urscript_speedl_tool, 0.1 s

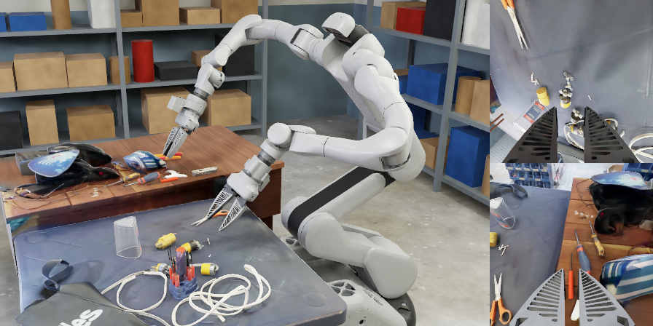R -287 679 1965, -48 82 -32, -56 1 83, 23. L -87 764 1562, -61 77 -17, 69 41 -60, 49. Camera 864, 0 34 94, 100 0 0

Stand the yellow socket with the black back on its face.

speedl(in_tool([0.025, -0.003, -0.005, 0.00, 0.03, -0.02]), a=5) # right
rq_move(201) # right
speedl(in_tool([-0.020, -0.023, 0.043, -0.10, 0.19, 0.14]), a=5) # left
rq_move(149) # left
